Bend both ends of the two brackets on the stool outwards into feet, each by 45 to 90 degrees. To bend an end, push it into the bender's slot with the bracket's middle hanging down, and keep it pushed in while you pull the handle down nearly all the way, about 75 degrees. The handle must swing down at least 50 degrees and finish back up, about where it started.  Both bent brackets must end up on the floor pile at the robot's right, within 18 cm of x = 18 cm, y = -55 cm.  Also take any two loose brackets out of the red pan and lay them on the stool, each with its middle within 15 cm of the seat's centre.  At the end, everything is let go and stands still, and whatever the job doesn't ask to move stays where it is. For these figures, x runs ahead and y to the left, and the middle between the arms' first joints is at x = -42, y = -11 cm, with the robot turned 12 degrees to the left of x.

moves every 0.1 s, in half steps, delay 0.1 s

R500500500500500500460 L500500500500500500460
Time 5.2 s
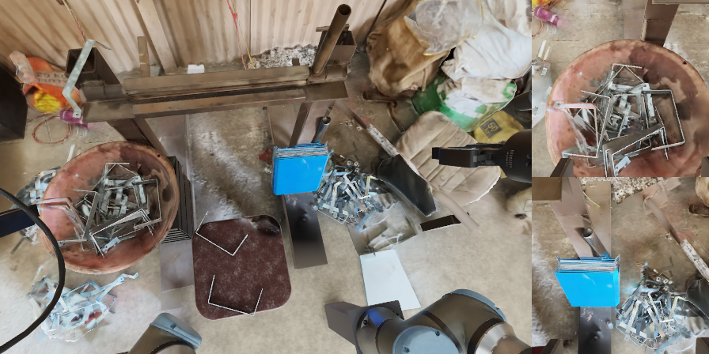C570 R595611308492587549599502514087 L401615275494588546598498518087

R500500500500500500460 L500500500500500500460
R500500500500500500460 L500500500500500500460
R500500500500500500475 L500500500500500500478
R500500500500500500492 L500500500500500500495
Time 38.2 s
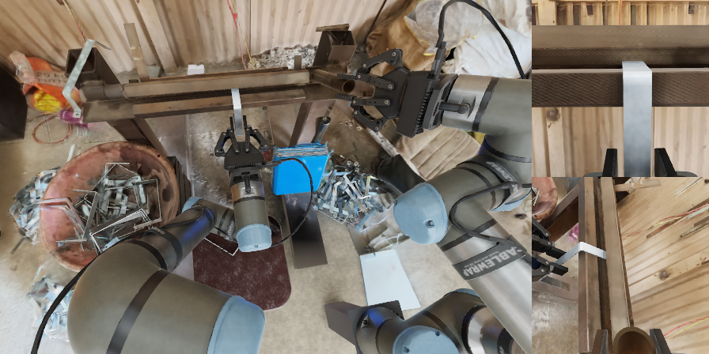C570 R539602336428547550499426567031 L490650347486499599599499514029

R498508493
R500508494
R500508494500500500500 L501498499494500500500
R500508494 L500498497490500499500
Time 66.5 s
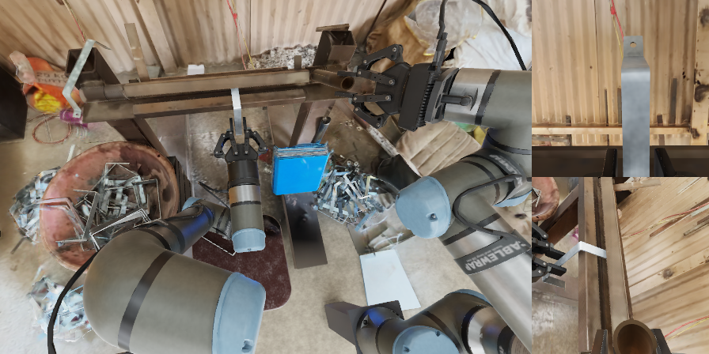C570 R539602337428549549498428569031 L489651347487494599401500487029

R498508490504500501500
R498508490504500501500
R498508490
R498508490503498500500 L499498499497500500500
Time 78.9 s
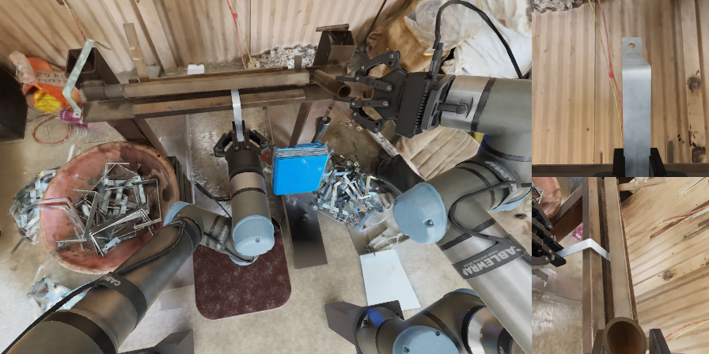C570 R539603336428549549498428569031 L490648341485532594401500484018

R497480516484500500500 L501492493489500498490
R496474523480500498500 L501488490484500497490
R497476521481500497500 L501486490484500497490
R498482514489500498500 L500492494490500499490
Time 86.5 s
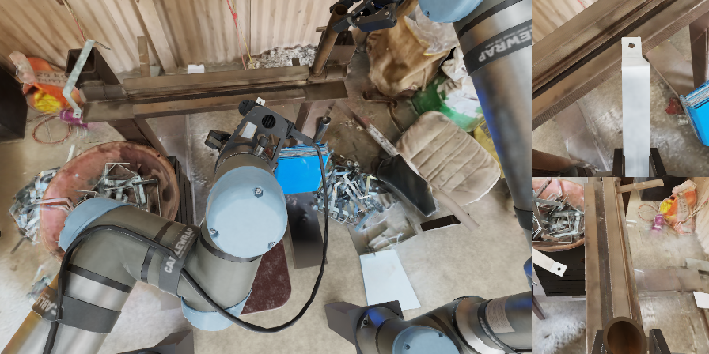C570 R535589361434575506494487599031 L494624315498576565592528471018

L491538498515462441490
L490536494515462438490
L491534489513462437490
L491532484513464437490
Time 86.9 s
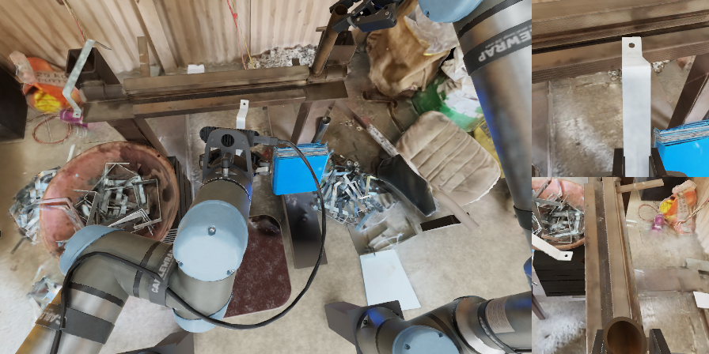C570 R535589361434575506494487599031 L493631315508568573600493496018

L490528481512468438490
L490524475512472441490
L491518474508476446490
L493514472507480453490
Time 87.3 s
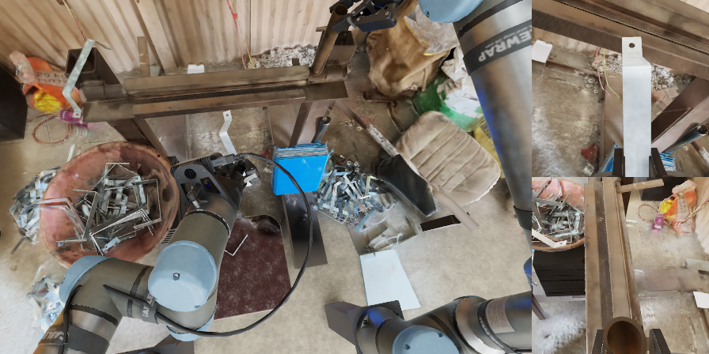C570 R535589361434575506494487599031 L491636311517557580588455513018

L494510476505484461490
L496508480504488471490
L497504489502492483490
L498502496501496493490
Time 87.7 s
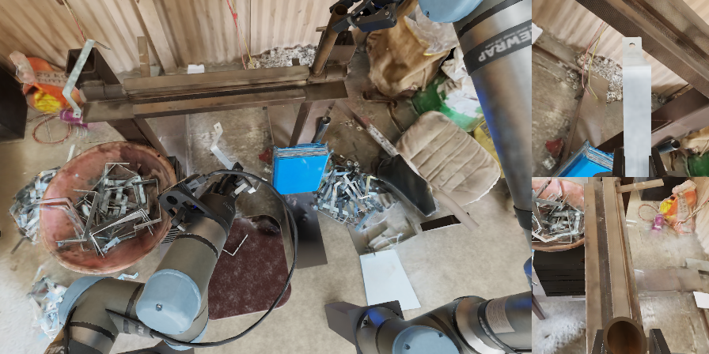C570 R535589361434575506494487599031 L490638307522550584574436519018

hold
hold
hold
hold
R500490500500500500513
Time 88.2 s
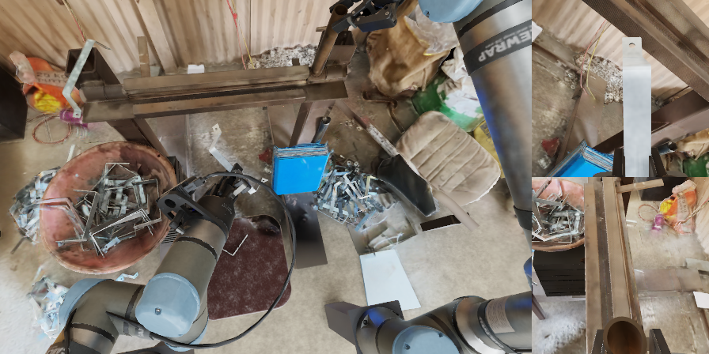C570 R535589361434575506494487599031 L490638307522549584572434520018

R500484500500500500513
R513460498500500500512
R524444494
R537424477
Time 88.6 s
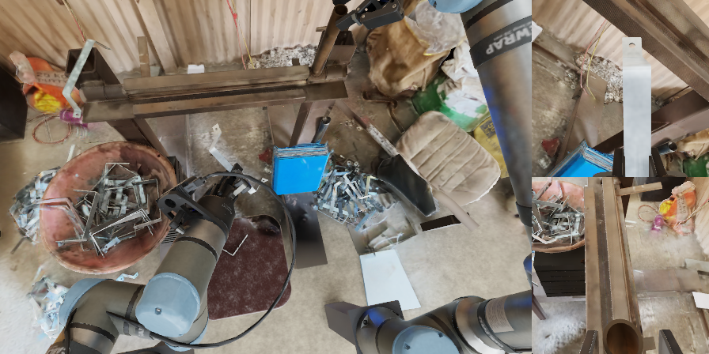C570 R536584361434575506494487599044 L490638307522549584572434520018

R540418461
R533416436
R521416422
R511428421
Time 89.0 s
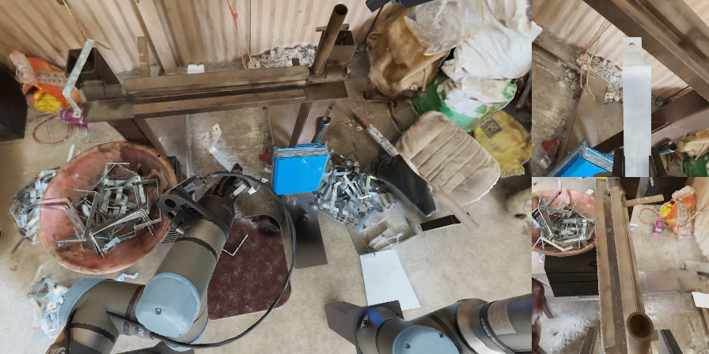C570 R543570354434575506494487599044 L490638307522549584572434520018

R509436430
R505464459
R502484480
R500498497
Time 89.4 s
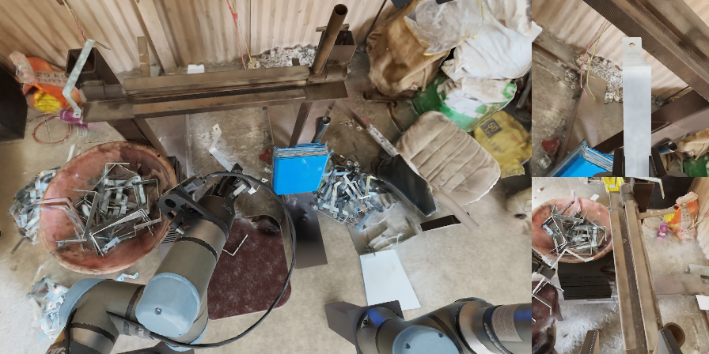C570 R544561343434575506494487599044 L490638307522549584572434520018

hold
R500498497
R500498497
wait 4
R496504499
R481518497494504500500
R466540494486508504500
R447564488479510505500
R435582477475512507500
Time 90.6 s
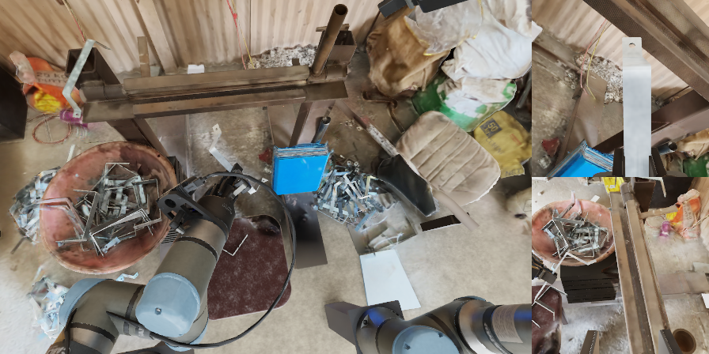C570 R540565342433575504497492600044 L490638307522549584572434520018

R427600465471516506500
R423616451465518506500
R425630436462518506500
R429638423462518506500
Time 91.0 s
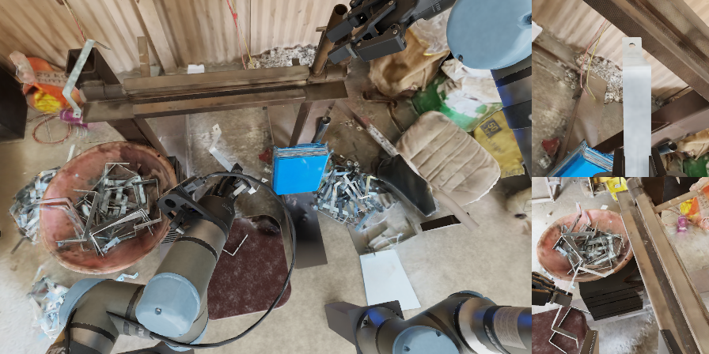C570 R527584335431572497507511599044 L490638307522549584572434520018

R440640411462518504500
R450636402463516502500
R463628400465514501500
R473616404467512500500
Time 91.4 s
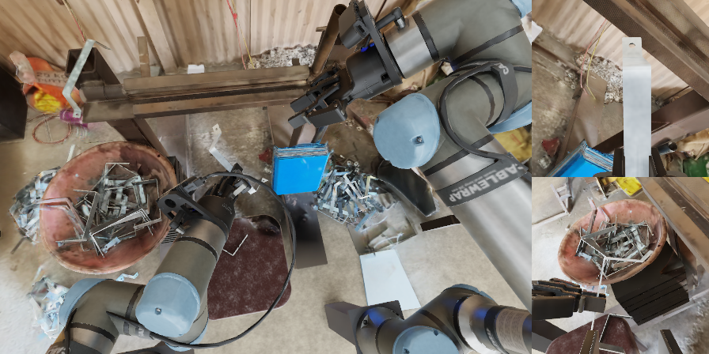C570 R516609319428568488517535592044 L490638307522549584572434520018

R482598417472510499500
R489574434480508498500
R495546458487504499500
R499520480
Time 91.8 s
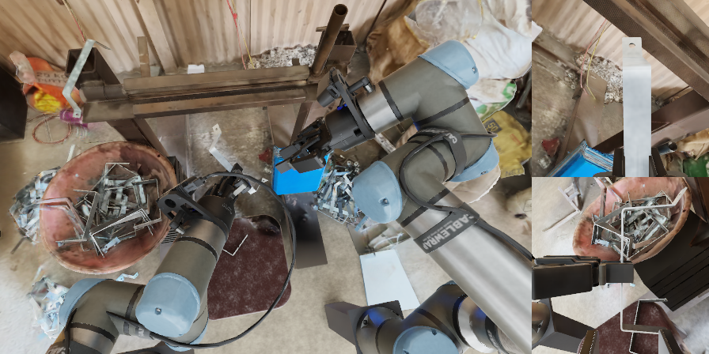C570 R513626305428566481523549584044 L490638307522549584572434520018

R500506494
hold
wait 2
R490512499
R463536497
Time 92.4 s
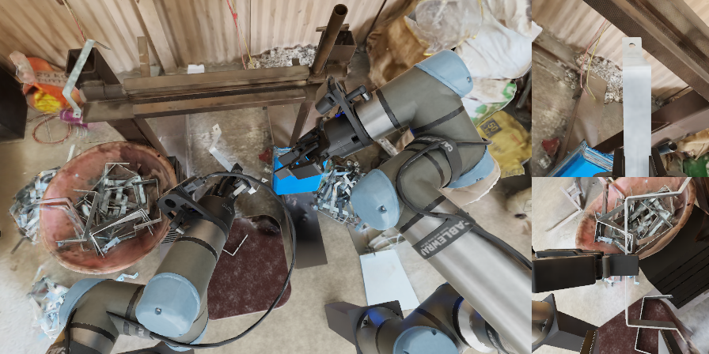C570 R513628303427566480523550584044 L490638307522549584572434520018

R430564489
R412582478
R416578474
R442556478
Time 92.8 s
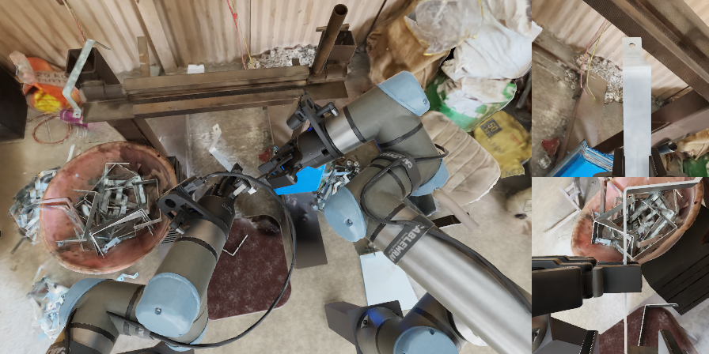C570 R501638300427566480522550584044 L490638307522549584572434520018

R472528489
R494508498
hold
hold
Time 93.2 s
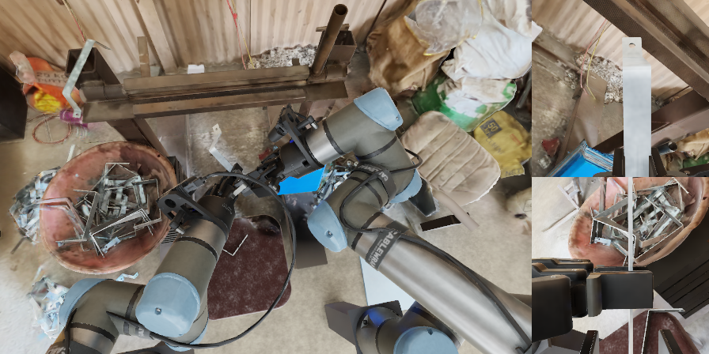C570 R496643298427566480522550583044 L490638307522549584572434520018

hold
R500502500500500500460
R500502500500500500460
R500502500500500500460
R500502500500500500472
